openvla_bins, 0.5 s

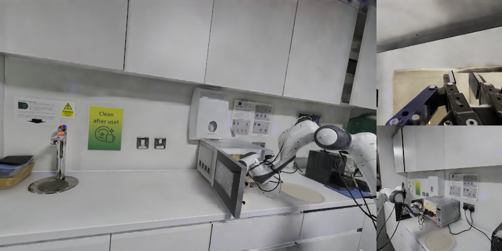R 356 344 1301, 21 35 91, -95 -15 28, 26. Camera 491, 11 -99 -10

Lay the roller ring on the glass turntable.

128 128 127 128 128 128 74
